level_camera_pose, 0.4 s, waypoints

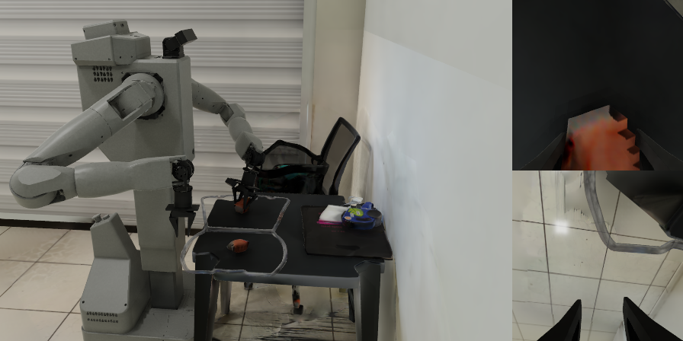R -239 695 1308, -3 98 -19, 100 4 3, 33. L -64 796 1754, -29 93 -24, -64 0 77, 55. Camera 830, 0 34 94, 100 0 0
R440674577497598481600504503033 L484699688471593476436500577055

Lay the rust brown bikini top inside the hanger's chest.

R440674577497598481600504503034 L484698689471593476436500577084
